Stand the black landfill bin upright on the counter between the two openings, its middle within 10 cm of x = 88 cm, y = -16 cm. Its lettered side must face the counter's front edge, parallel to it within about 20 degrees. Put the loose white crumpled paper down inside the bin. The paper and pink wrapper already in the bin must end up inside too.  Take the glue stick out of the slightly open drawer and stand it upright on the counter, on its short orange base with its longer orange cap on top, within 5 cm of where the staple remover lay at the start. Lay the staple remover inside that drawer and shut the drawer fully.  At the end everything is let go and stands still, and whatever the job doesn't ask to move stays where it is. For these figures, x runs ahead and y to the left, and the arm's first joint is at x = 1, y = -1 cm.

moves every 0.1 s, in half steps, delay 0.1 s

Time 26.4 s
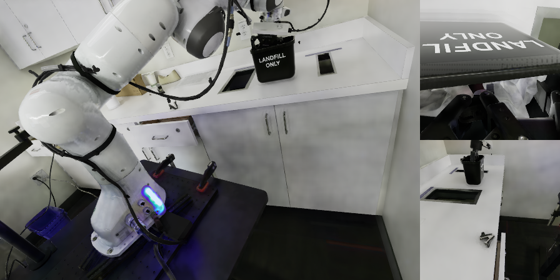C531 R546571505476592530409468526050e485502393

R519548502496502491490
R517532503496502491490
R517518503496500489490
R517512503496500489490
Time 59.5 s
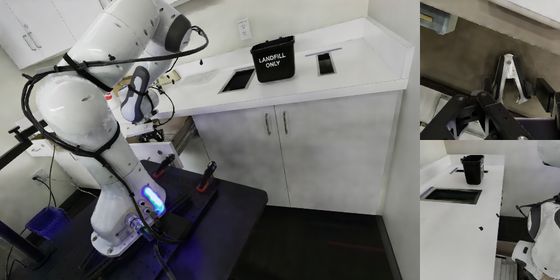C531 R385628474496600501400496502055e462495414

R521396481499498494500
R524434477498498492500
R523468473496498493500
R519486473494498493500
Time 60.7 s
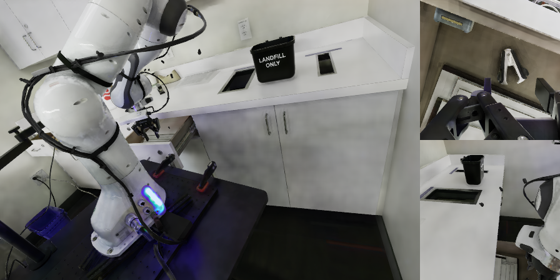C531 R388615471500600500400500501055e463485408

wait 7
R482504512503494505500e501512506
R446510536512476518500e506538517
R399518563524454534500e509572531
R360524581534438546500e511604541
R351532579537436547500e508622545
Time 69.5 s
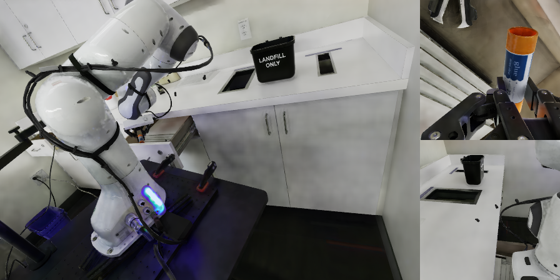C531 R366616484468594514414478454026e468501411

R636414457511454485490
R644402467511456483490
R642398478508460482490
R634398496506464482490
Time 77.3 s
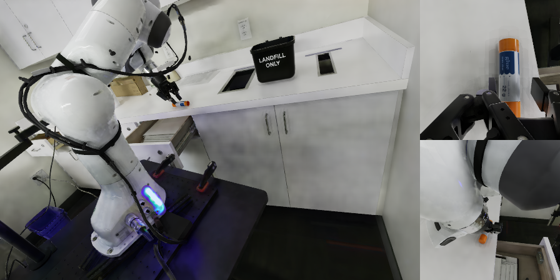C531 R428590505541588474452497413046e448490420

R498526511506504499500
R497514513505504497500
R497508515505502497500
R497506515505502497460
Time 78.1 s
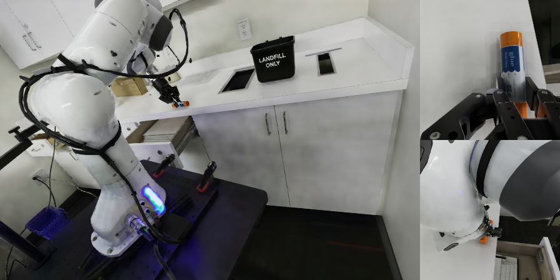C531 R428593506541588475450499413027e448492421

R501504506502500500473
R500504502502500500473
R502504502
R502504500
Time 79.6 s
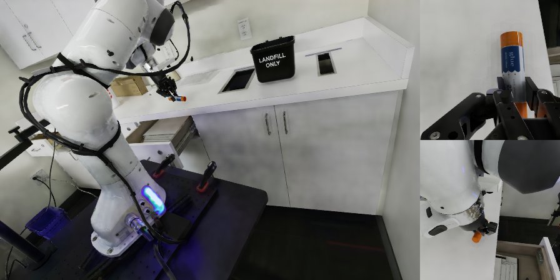C531 R425584512526596487449502414027e455487415

R480438474521496549490
R478450472521494549490
R474456473521494549490
R472460475523494550490
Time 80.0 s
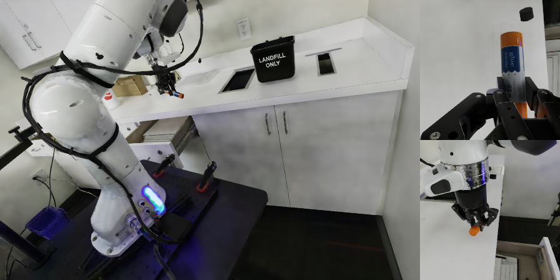C531 R424578513503600500449502414027e467485404

R469464478523494552490
R470468482524494554490
R472468484524494556490
R472468485524494556490
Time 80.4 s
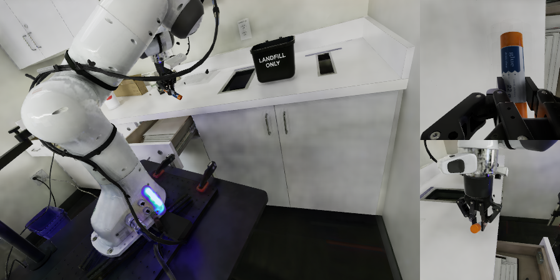C531 R422577512481597513449501414027e478489394

R475468487527494558490
R477466489529494557490
R479462488529494557490
R483458489531496557490
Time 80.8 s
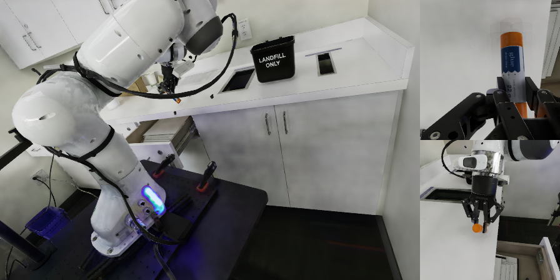C531 R421579511458588524449499414027e488501385

R488456490531496557490
R492454491533496558490
R496454493535496558490e533608423
R501454494535496558490e523606426
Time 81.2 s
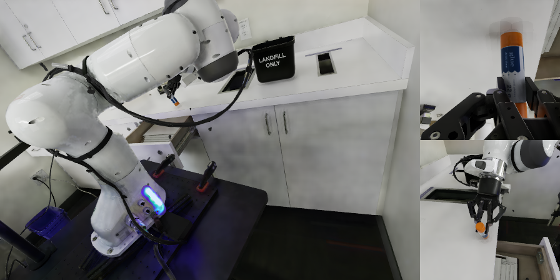C531 R419580510438571534450497414026e494516376

R505456493536496556490
R505454495529498539490
R503448497522498524490e506548462
R502448500515498513490e503516477
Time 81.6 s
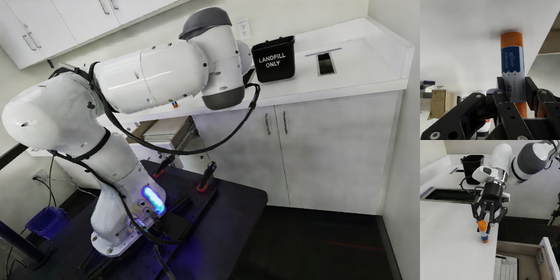C531 R420581509425552541450496413027e496529370

R504448499512498508490
R506450499509498504490
R510452498509496502490
R509458496506498501490
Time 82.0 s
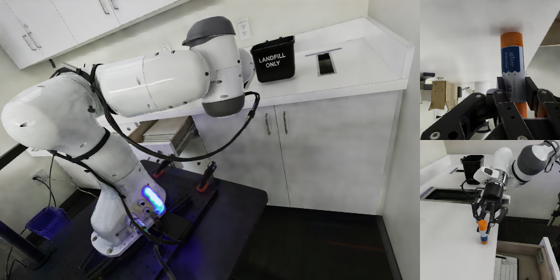C531 R419578510423548542451497413027e496532368

R509470494
R507488492
R502500491
R501506494
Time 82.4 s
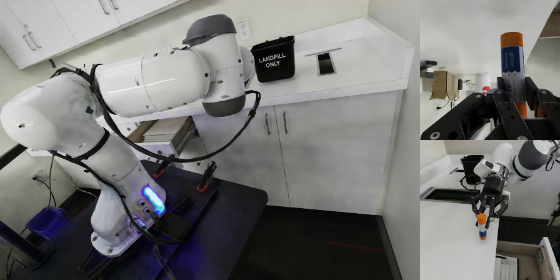C531 R420573510423546544450499413027e497531367

R501506496
R502508498
R502506500
R502506502
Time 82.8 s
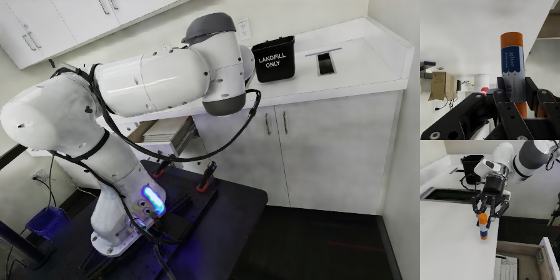C531 R420574509423547543451499413027e497530367

R500504502
R500504502
R501504504
R501504504
R501504504
R501502504
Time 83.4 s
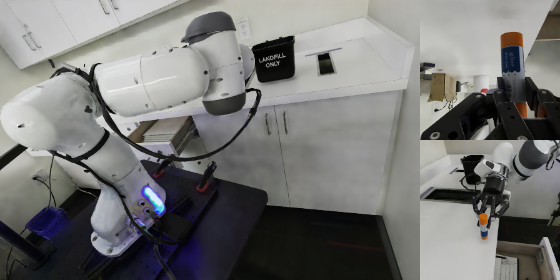C531 R420574509423548542451499413027e497530367

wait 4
R498520502
R500540500
R500546500e498492511
R500540502e499484513
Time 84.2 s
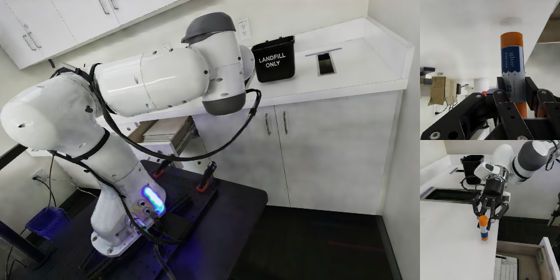C531 R420579508423549541451497413026e497530367

R501522506
R502510508
R503506505
R501506506
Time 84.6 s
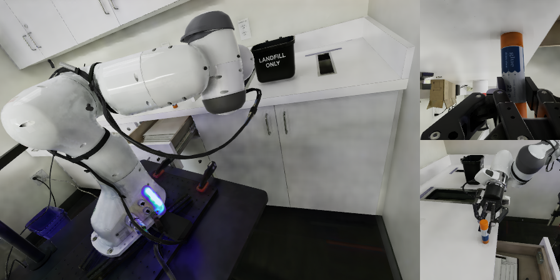C531 R420581508422547541452497413026e497529368

R501504504503500497532
R501504504503500497532
R501504504503500497532
R500502502502500500524
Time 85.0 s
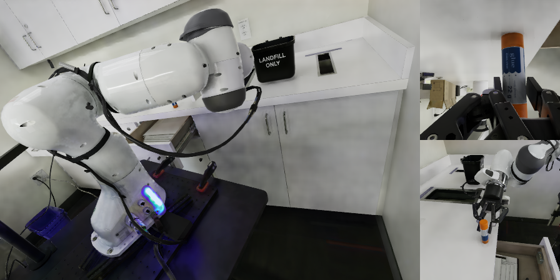C531 R421581509423548542452498413043e497529369

R498500500502500500515
R498500500500500500507
hold
hold
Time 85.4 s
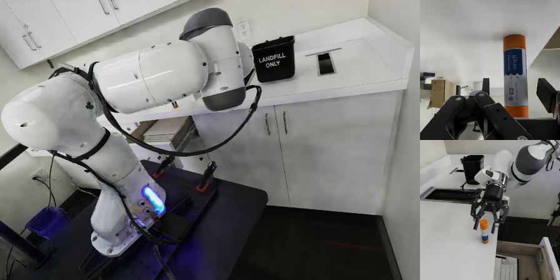C531 R421581509423548542452499412058e497527368

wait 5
R520480488
R540462477
R555426460
R563396442e516424421
R545390403e516410392
R523398370
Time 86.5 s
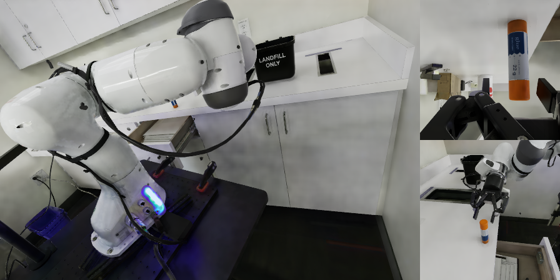C531 R429570506423546545449499414058e498522361

R504436387497494495500
R496466415497494497500
R493486450
R493490475
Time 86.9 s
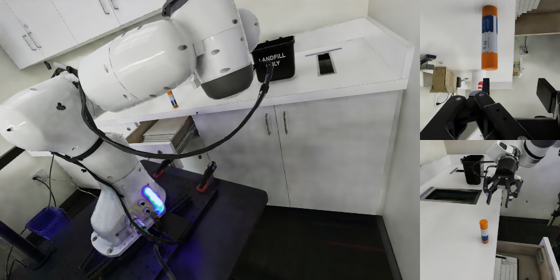C531 R430563494424548543450499413058e499514351

R495488487
R500488490
R502488491
R505488493
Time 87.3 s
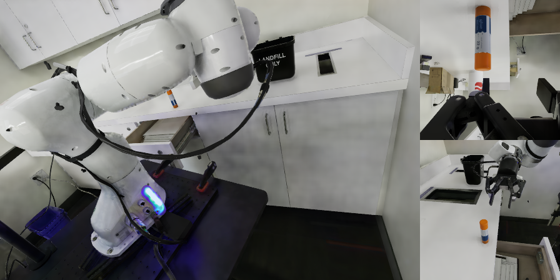C531 R429563493423548542452499413058e499513350

R505490495
R503494495
R500496498
hold
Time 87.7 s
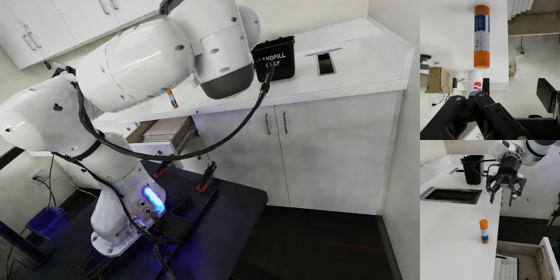C531 R430562492423549542452499412058e499513349

R496498501
R497498503
hold
hold
hold
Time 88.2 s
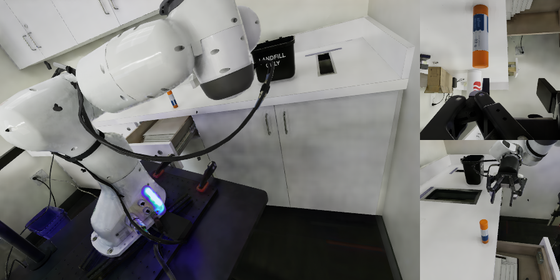C531 R429561492423548542452499412058e499513349

hold
hold
hold
hold
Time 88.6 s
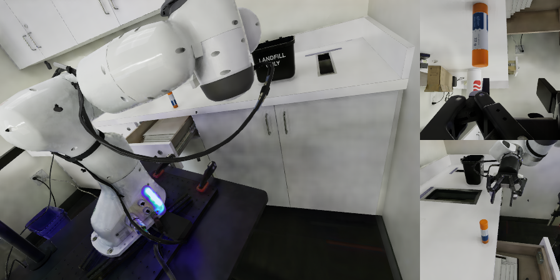C531 R429561492423548542452498412058e499514347

hold
R503518485496502499500e500494490
R501564438483504497500e496480464
R501626369467508499500e490458424
R496680288449514501500e479432384
R498644318459512499500e479434400
R488642282451520502500e465414385
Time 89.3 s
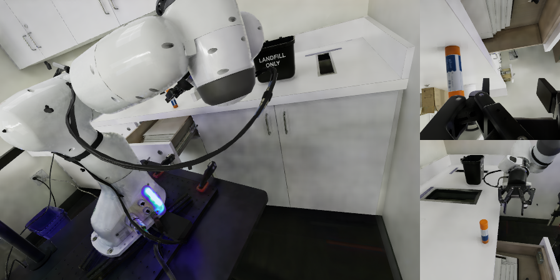C531 R428581472422552535450480416058e497511338

R469630259444526508500e451396384
R470598310456520503500e458406419
R456580305455524508500e448400419
R449556327457524509500e447404432
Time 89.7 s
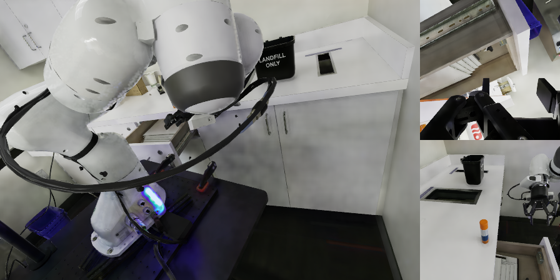C531 R424596443421553531444459428058e492504322

R451542357463522508500e453414451
R465524405476516503500e466434473
R483510450487510499500
R495506477493504495500
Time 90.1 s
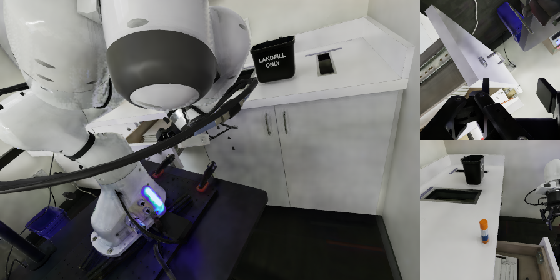C531 R418601426421553530441446440058e487498314

R497506488495502495500
R498506492
R496504493
R496504493
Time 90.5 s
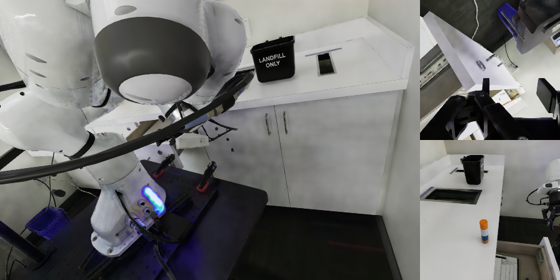C531 R418601426421554530440446441058e487496314

R497504495
R499504496
hold
hold
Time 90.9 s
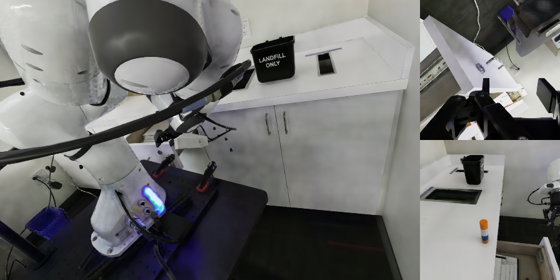C531 R418602425422556529439446442058e486493315

hold
hold
hold
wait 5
R495524513502500502478
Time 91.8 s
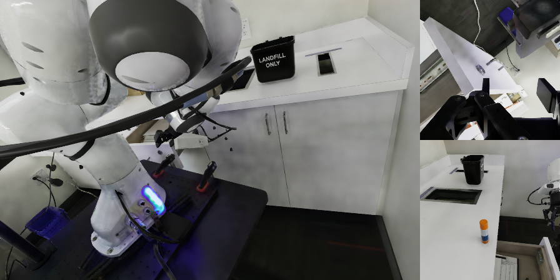C531 R418602424422556529439446442058e487493316

R487550523502500502478
R478574531502500502460
R469588537500498502468
R471584545500498502463
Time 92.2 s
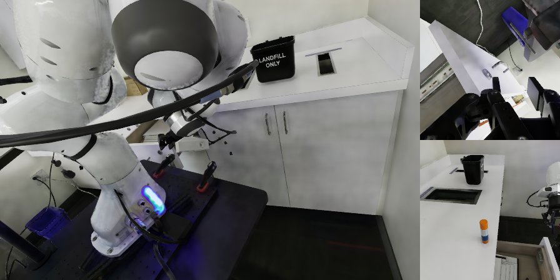C531 R417609427423556530438446442028e491497322

R477578548502498502472
R490554551502500502481
R501534553502500502490
R513520563504508501500
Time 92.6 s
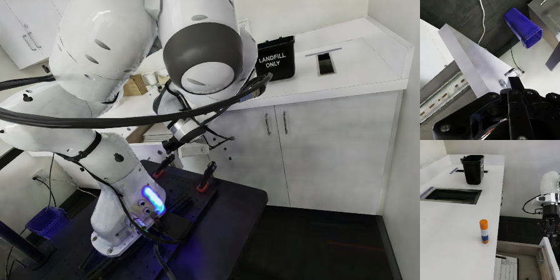C531 R415617434423556529439447441000e496505333

R520512573506516501500
R526508593508524500500
R532506610510532500500
R533506616512532497500
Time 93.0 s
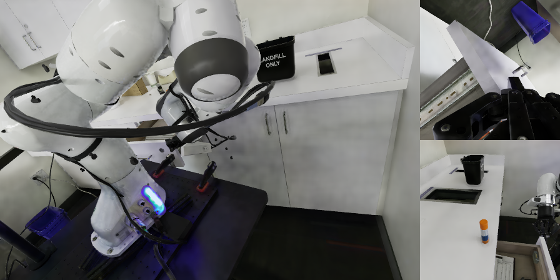C531 R418618442426556537434449444000e497510337

R536504619512534497500
R536504621512534499500
R532504614510532500500
R532504614511532502500
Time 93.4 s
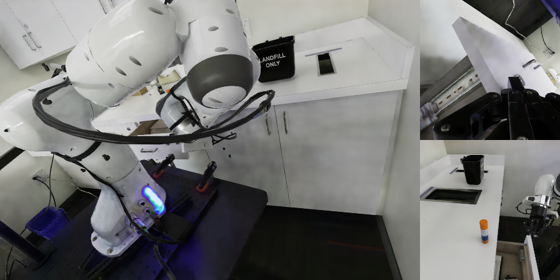C531 R423618457434555551425455452000e499515342

R534504613511534502500
R534504609511532502500
R534504611511532502500
R534504613511532502500
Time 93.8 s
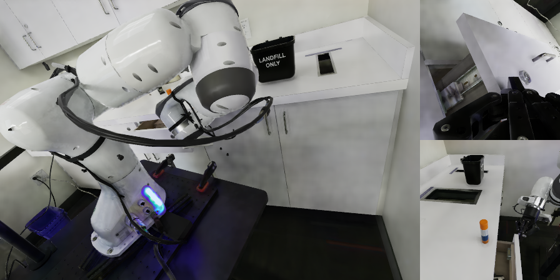C531 R427618470443553562418459460000e499521350

R534504609509532502500
R533504605509530502500
R531504596507526505500
R526504582507522505500
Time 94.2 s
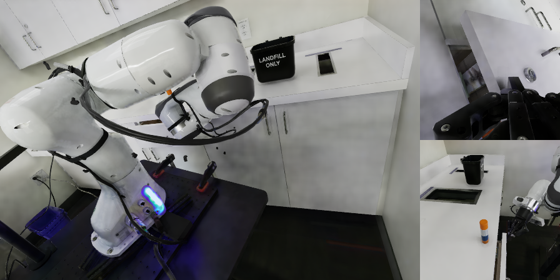C531 R432619482452551572413462469000e498526358

R521504569505518505500
R516504554503516505500
R512504545501512506500
R510504539501508506500
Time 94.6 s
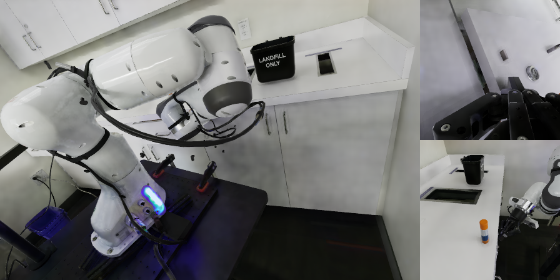C531 R434619490457549576411463473000e498530363

R509504535499506506500
R509504535499506506500
R509504535499506506500
R509504535499504506500
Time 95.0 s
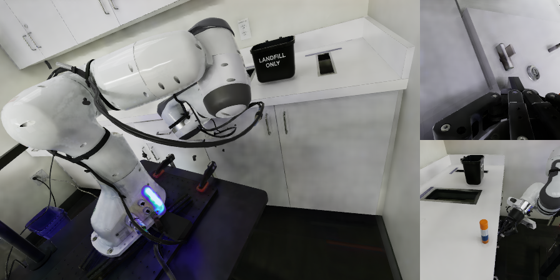C531 R435619492458549576411463474000e497531365

R509504533499504506500
R508504527499504506500
R505504522497504507500e495506515
R504504518497502507500e497504513
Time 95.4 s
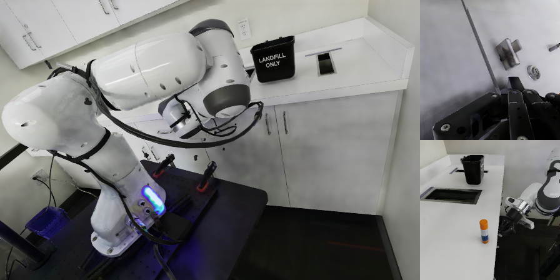C531 R436618495458548577411463475000e497531366

R501504514
R501504512
R503506512
R503506512
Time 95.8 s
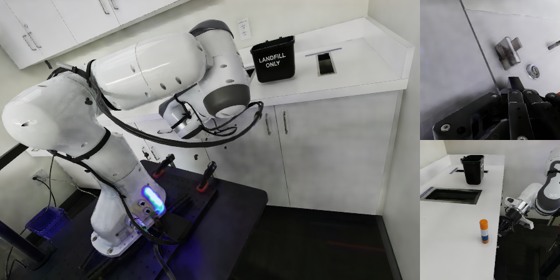C531 R436618495458548577411460476000e497531366

R504504511
R506502509
R506500509
R508500509
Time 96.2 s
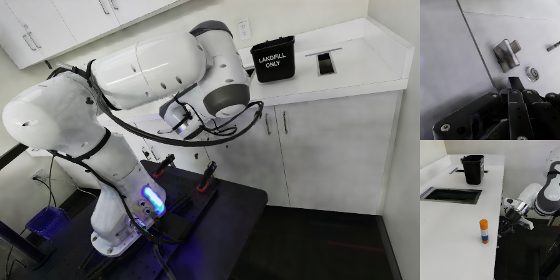C531 R435619495457548576412460475000e497531367

R508498509
R510498508
R510498508
R504500483
R499500459
R494500434
R487500409
R478482388500502500539
